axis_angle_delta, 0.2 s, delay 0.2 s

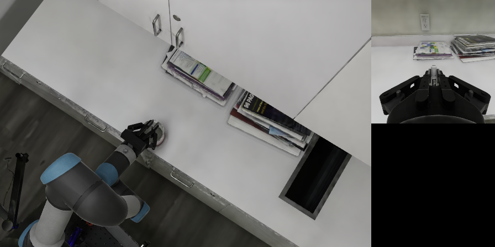R 560 167 150, 88 10 -46, 12 -99 0, 15. Camera 360 -188 1927, 16 15 -98, 68 -73 0

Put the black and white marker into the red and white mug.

position: -0.6 -0.2 -2.1; rotation: -0.59 0.81 -0.01 0.5; gripper: 4.2
